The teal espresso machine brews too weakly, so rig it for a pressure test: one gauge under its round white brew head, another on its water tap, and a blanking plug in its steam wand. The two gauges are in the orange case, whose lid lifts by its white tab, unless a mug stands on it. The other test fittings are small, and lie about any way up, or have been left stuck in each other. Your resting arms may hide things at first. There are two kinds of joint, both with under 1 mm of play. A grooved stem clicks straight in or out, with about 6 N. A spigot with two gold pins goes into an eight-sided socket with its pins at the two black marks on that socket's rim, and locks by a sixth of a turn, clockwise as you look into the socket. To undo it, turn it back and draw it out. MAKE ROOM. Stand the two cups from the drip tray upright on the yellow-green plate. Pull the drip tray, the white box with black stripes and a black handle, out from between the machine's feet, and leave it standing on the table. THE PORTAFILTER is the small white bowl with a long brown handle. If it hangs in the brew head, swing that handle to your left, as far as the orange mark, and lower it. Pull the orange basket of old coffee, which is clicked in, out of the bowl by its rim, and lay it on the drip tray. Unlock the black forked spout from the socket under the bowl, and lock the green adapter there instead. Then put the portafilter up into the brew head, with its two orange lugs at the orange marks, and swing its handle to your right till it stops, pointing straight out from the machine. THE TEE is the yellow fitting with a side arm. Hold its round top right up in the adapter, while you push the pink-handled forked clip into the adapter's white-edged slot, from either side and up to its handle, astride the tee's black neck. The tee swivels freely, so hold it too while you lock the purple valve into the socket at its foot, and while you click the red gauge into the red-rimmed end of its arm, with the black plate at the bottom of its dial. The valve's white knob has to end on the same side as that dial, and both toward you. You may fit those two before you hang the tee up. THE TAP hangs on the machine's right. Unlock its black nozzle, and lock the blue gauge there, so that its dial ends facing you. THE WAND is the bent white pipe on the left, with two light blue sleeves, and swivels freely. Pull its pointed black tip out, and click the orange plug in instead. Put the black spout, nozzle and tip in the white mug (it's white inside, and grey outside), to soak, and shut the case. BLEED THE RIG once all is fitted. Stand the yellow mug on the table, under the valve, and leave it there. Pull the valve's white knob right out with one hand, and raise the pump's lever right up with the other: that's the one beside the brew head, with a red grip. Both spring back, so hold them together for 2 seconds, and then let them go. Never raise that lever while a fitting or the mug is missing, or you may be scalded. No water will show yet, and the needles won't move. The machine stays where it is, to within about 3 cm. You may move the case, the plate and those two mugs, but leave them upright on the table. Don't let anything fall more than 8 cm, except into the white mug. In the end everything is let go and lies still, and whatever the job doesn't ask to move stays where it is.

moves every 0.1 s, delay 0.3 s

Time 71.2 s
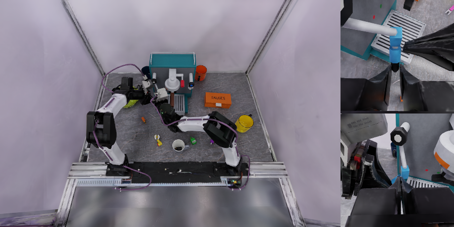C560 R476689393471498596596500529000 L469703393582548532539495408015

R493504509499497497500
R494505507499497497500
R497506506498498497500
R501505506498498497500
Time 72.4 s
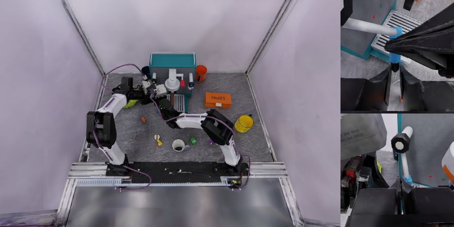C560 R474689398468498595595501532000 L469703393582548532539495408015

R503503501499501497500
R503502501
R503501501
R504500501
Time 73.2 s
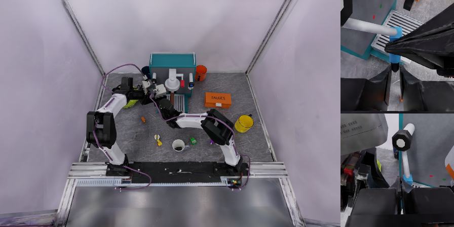C560 R473691398466499594594499533000 L469703393582548532539495408015

R503499501
R503499501
R503499501
R503499501
R503499501
R503499501
R502499501 L497504500499499501490
R501500501500500500500 L494508499498498502490
L490512496
L486515495499499501490
L486516494
L485519492
L484521491497498501490
L482523490495497502490
L481525489494497502490
L479527488493496503490
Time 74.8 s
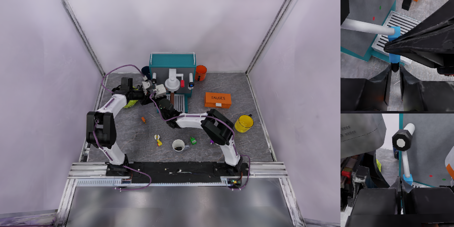C560 R473691398466500594594499534000 L469703393583547532537498407015

L478529487492496503490
L478529487491495504490
L478529487490495504490
L479528487490495504490
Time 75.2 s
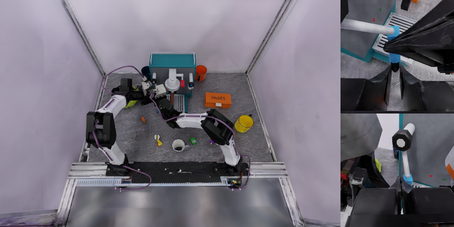C560 R473691398466500594594499534000 L469703393584544532535500407015

L479528487490495504490
L479529487490495504490
L478529487490495505490
L478529487490495505490
L478529487490495505490
R501500501 L477530488490494505490
R500500501 L475531489489493506490
L475531488489493506490
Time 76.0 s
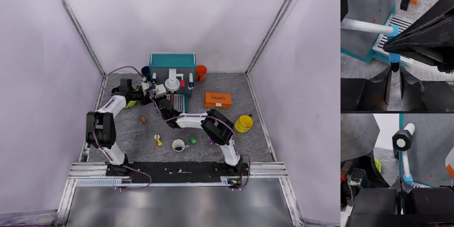C560 R473691398466500594594499534000 L469703393584543532535501406015

L475530488489493506490
L475530488489493506490
L475530488489493506490
L475530489489493506490
L475530489489493506490
L475530489489493506490
L476530489490493506490
R500500501 L474532488488493506490
L473535486487492507490
L472536485486492507490
L471538485485491507490
L470541483484491508490
L470542483484491508490
L470542483484491508490
L470541483483490508490
L470541483483490508490
L471541483483490508490
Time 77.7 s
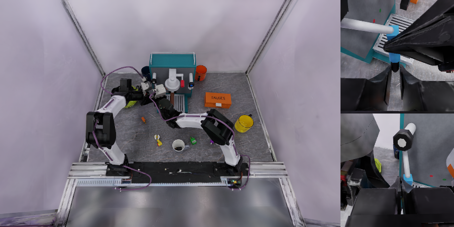C560 R473691398466500594594499534000 L469703393584543532534502406015

L471541483483490508490
L471541483483490508490
L473537484485491507490
L488517492493497503490
L501497501
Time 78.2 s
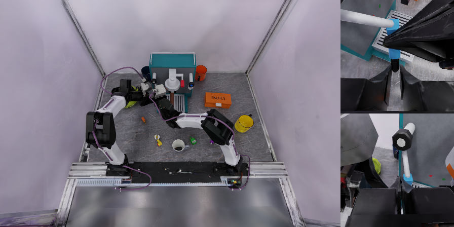C560 R473691398467500594594498533000 L466707391582548532538498407015

L505489506505502498490
L506488507506502497490
L505488507505502497490
L505489507505502497490
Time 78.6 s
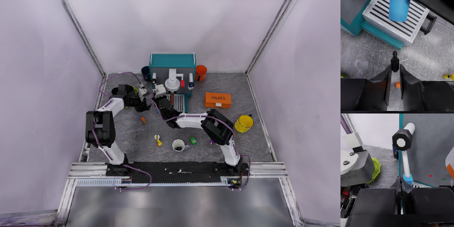C560 R473691398467500594594498533000 L459717386576558530545487412015

L505489506505502497490
L505490506505502497490
L504491504504501498490
L502493503502501498490
L501495501
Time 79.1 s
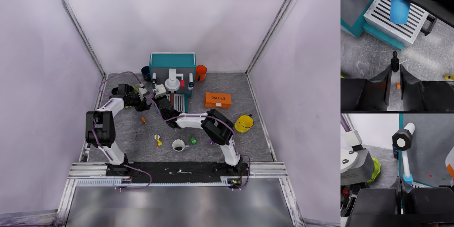C560 R473691398467500594594498533000 L460716387576557531544489411015

L500497500
hold
L500501497
L499501498
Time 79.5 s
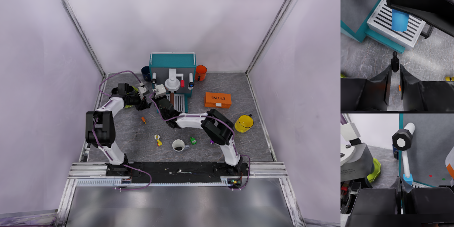C560 R473691398467500594594498533000 L460714389578554532543491410015

L499501498
L499501498
L500501498
R503500488 L500501498
R506499476 L500501498
R508498465 L498501495
R510498456499501499500 L497500493
R506495458498502499500 L490495481500499501490
R501492465498502499500 L484492469
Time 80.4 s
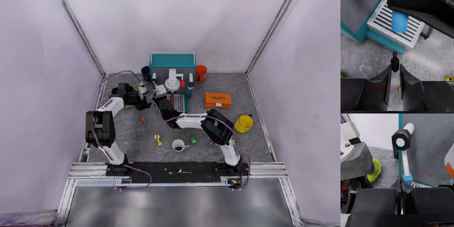C560 R474691397467499594594500533000 L460714389578554532543491410015

R492488468498500501500 L478491458498498502490
R488489470498496500500 L482495466497499502490
R485487469498495501500 L484499465496500501490
R484483469498494503500 L484503461495500501490
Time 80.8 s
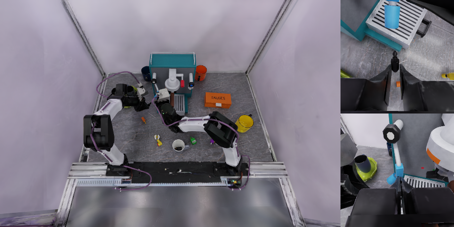C560 R479690392475499597597500525000 L458710384577554534544493410015

R482480467498494504500 L480504453494500501490
R481480469498493504500 L485502461495500501490
R482477469498493504500 L488501461495501501490
R484475470498494505500 L488505457494501501490
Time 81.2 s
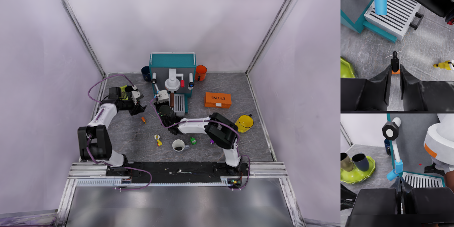C560 R480690389479501598598500521000 L452706376576555536545495411015

R485473469497495505500 L485507449493500502490
R484475471498494505500 L489507458493500501490
R488473471498494505500 L495509456493502502490
R493472472497495505500 L499515453492503503490
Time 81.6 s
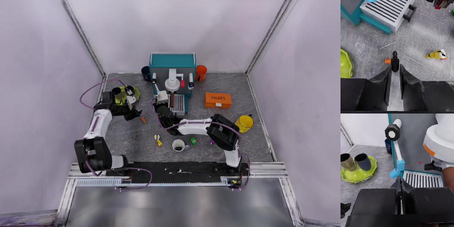C560 R479688385481503598598502519000 L447703366574556537546497412015

R497470472497496505500 L499519446491503505490
R494472473498495505500 L498516457492502504490
R500469477498495505500 L506519461492503508490
R507470482498496503500 L513527463490504511490
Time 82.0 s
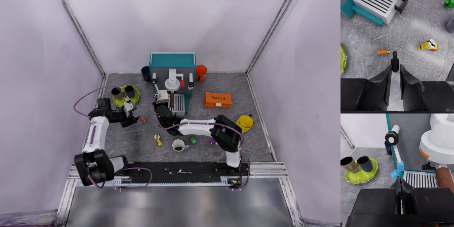C560 R480683383484504599599505516000 L445702354572559536546499411015

R514468485497497503500 L519532458489504514490
R522464491498498503500 L525529462489505515490
R527464496499499502500 L525526472489502516490
R530468500499499501500 L527524481489501517490
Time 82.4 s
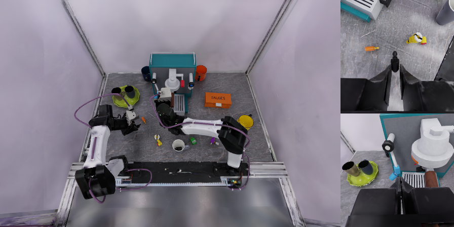C560 R483676381487504599599509513000 L449704343571563531540501408015

R518479496499497500500 L516522492491497515490
R516483497499496499500 L515517497494496515490
R516485499499496498500 L517514500495496515490
R522484504499497497500 L526510498496500516490
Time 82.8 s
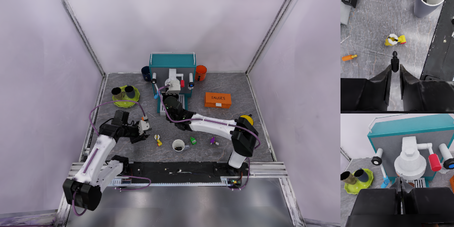C560 R495666385494503600599512506000 L461707331567572516524500403015

R515485501499496497500 L521505503498499513490
R514484501499495497500 L522499508501498511490
R513484503500494496500 L523497508501499511490
R517482507500495496500 L530494504501503512490
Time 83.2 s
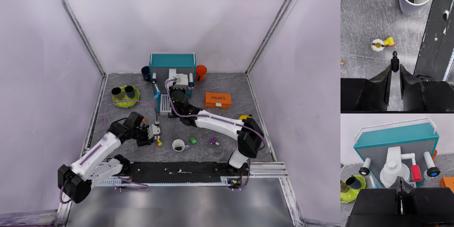C560 R505662389501503600599512498000 L468710325558581505516495401015

R511483503500494497500 L524497505501502510490
R512482504501495497500 L521499504501502511490
R511483505501494496500 L518500502501502513490
R515483510501495495500 L525496501500505514490
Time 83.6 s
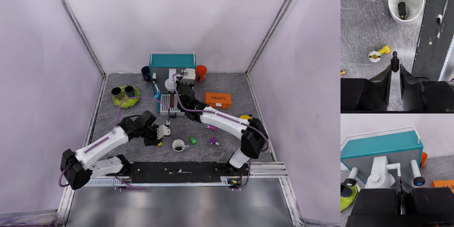C560 R515659395508503600599510492000 L477708324552585500509494401015

R509485506501494496500 L519500501500504512490
R510484508501494496500 L515502502500503513490
R508486508501494496500 L514502502500504513490
R512484513501495495500 L521499501500507514490
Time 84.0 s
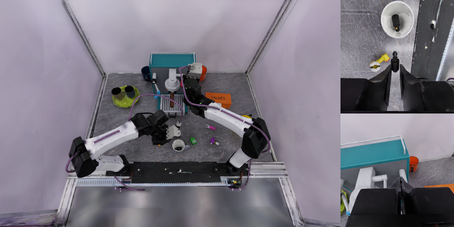C560 R525656401515502599599507485000 L486705323546589495501494400015

R506486509501494496500 L516502502501505512490
R505490512500494495500 L513504503501506513490
R502496514499493494500 L511505504501507513490
R503497517499494494500 L515503505502508513490
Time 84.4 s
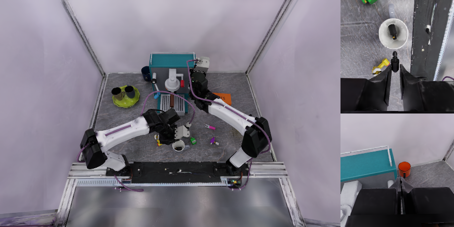C560 R535653407521500598598505479000 L494703322539592490494492400015

R501501517499494494500 L513505505502508512490
R496503514499493495500 L507513504502507512490
R489502511499491495500 L504518504502506511490
R484498508500490497500 L501521505502504510490
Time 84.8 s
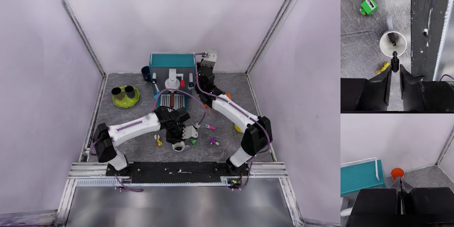C560 R546649413528498596596503473000 L502701322531594486486490401015

R481496504501490498500 L499521505503503509490
R477497501500490499500 L498519506503501507490
R475499499500489499500 L497518506504501505490
R475499499500489499500 L497520506504500505490
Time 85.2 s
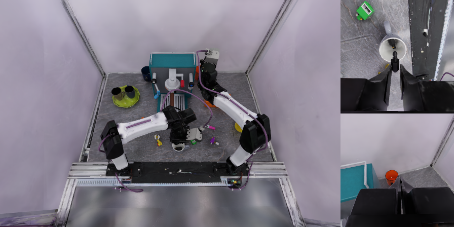C560 R549650417529498596596500471000 L504704322526595483482488402015

R475501498500489499500 L497523506504500505490
R475501498500490499500 L498524506504500505490
R479501498500491499500 L499522506504500505490
R482501498500493499500 L499519506504500504490
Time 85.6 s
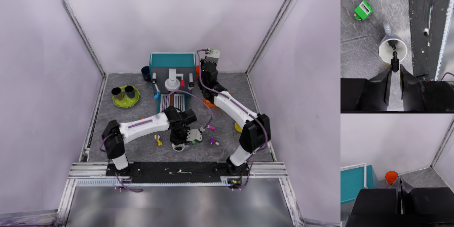C560 R549650417529498596596500471000 L504705322525595483482488402015

R486501498500494499500 L498517506503500505490
R493501498500497499500 L498516506503500505490
R499501499 L497515506503500505490
R502502499 L497515506503500505490
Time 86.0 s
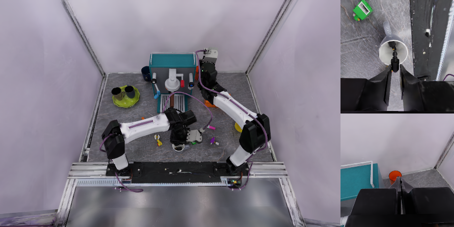C560 R545650417522498597597499478000 L504707322525595484482488402015

R502502499 L497514505503500505490
R502502499 L498510503502500503490
R502502499 L499504502
R502502499
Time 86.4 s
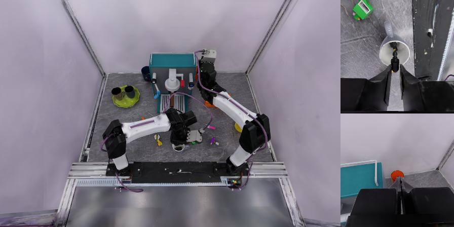C560 R544649417520497598598499480000 L503710323523596485482489402015

R502501499
hold
R502498499 L500498499
R501498499 L500498499
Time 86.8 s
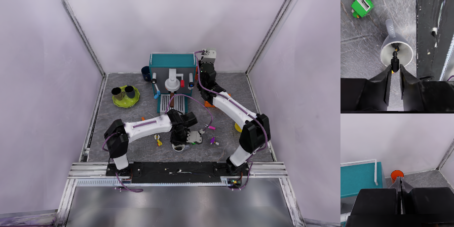C560 R544650417520498598598498480000 L503712323521597486482490402015

R501498499 L500498499
R501498500 L500498499
R501498500 L500498499
R501498500 L500498499
R501498499
hold
hold
R501498500
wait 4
L500499499500500500516
L500499499500500500516
L500499499500500500515
hold
hold
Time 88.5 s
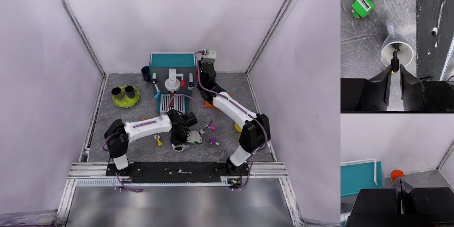C560 R544650417520498598598498480000 L503712323521597486482490402022

hold
hold
hold
hold
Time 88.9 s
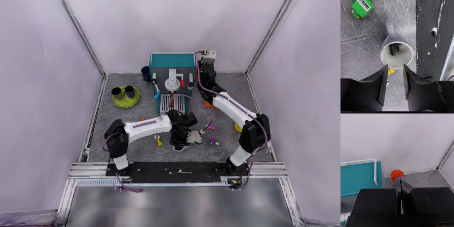C560 R544650417520498598598498480000 L503712323521597486482490402030

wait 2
L498484500500500500506
L497468500500499500506
L480457499500489499500
L462455497500479498500
L441467499498466499500
L432481504496457501500
L436500513494451504500
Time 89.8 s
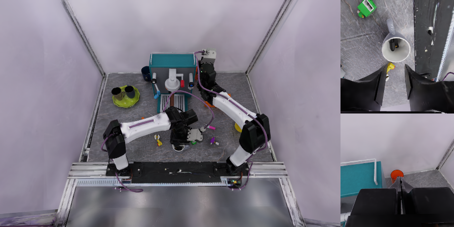C560 R544650417520498598598498480000 L502703323524596488484491402035

L445512519492450505500
L455520526491450505500
L460522531490450505500
L466522536491450504500
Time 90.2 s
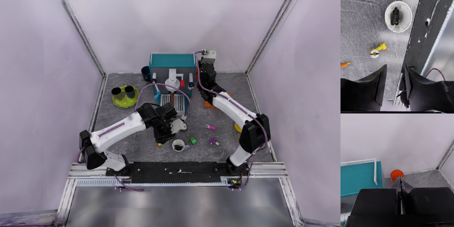C560 R544650417520498598598498480000 L481694324532595497527488404035

L471522540491450504500
L475523544492451504500
L477525548491451505500
L477528552491451507500
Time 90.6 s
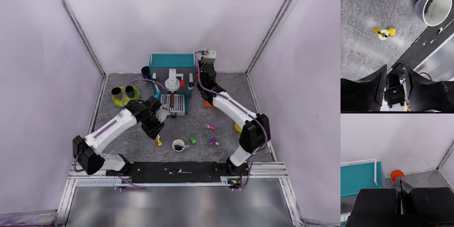C560 R544650417520498598598498480000 L470698331528596501565482426035

L476528554491451508500
L476528559493451509500
L475527563494451509500
L473533566495451511500
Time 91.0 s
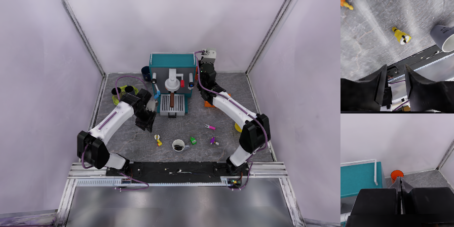C560 R544650417520498598598498480000 L462703342523597502592479466035

L471540566494452512500
L470547564494455513500
L469552562495457514500
L476539545498469511500
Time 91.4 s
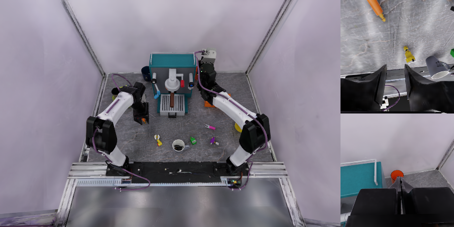C560 R544650417520498598598498480000 L456711358514599501598486512035

L483524529500480509500
L490510515502490506500
L492505512503494505500
L492506509502496505500
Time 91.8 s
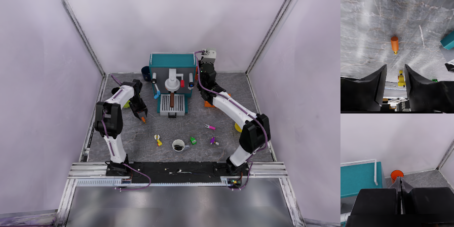C560 R544650417520498598598498480000 L450723372505600496588497547035

L492506508502497504500
L493506507501497504500
L495506506500498503500
L496505504
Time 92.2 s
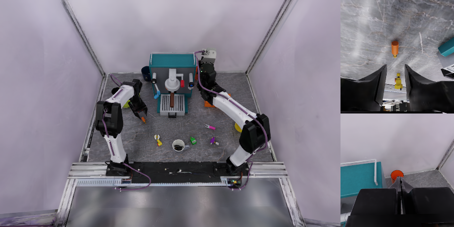C560 R544650417520498598598498480000 L449724374503600497586499551035

L497503501
L498501499
hold
hold
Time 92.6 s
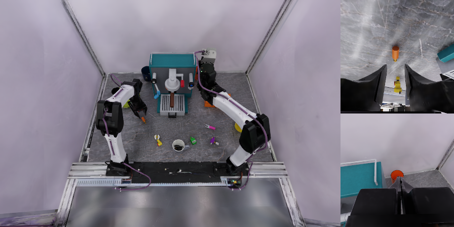C560 R544650417520498598598498480000 L448725375500600498585501553035

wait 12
L501508499500502499500
L501515499
L501520499500503499500
L501521500501503500500
L501517502501503500500
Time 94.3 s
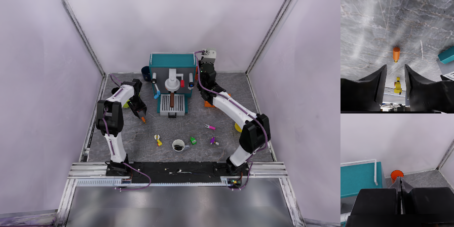C560 R544650417520498598598498480000 L447726376500600498585501553035

L501517502
L501517502
L501519500
L501519499
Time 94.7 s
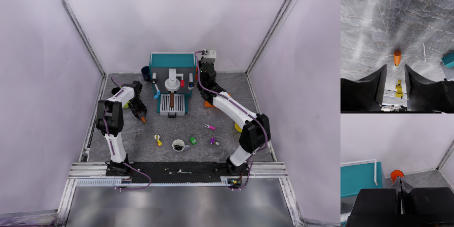C560 R544650417520498598598498480000 L447729375500600499585501552035

L501519499
L501517500
L501514500
L501512500
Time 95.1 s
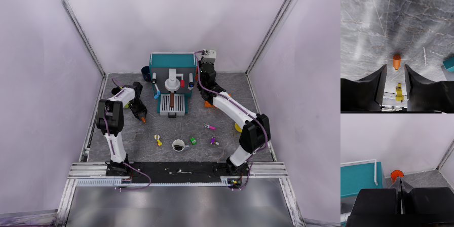C560 R544650417520498598598498480000 L447732375500600499586500551035

L501510499
L501510499
L501510498
L501509498
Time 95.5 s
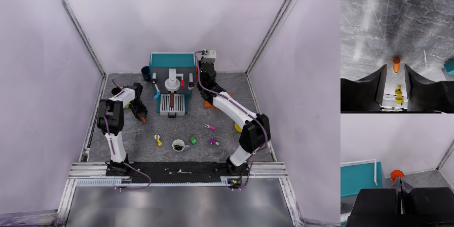C560 R544650417520498598598498480000 L447733376500600500586500551035

L501508498
L501505499
hold
hold
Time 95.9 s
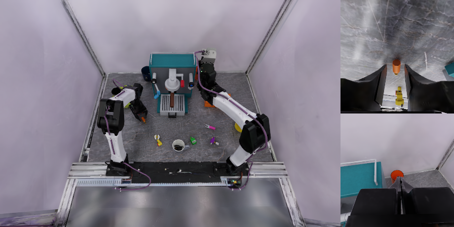C560 R544650417520498598598498480000 L447735375500600499586501551035

hold
L500499500500500500464
L500499499500500500464
L500499499500500500476
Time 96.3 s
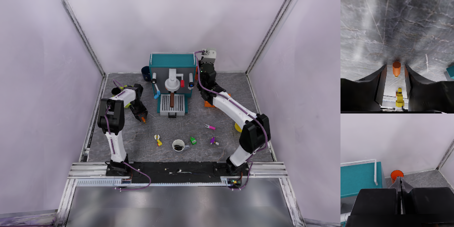C560 R544650417520498598598498480000 L447736375500600499586501551035

L500499499500500500486
L500499500500500500486
L500499500500500500486
hold
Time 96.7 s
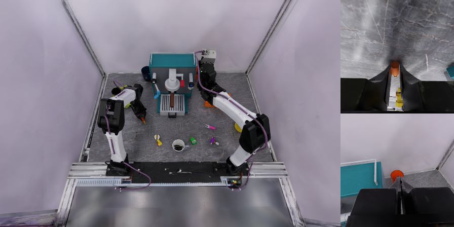C560 R544650417520498598598498480000 L447736375500600499586501551015

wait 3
L500482500500498499490
L501464501499496498490
L505460504498484491490
L510460511498473484490
L512467511495462479490
L514471510492457477490
L519471512490456475490
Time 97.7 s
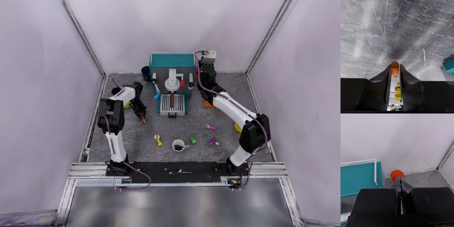C560 R544650417520498598598498480000 L448731376503600497584499554015

L522472514489456474490
L522471516487456473490
L521471518485456473490
L520472517483456472490
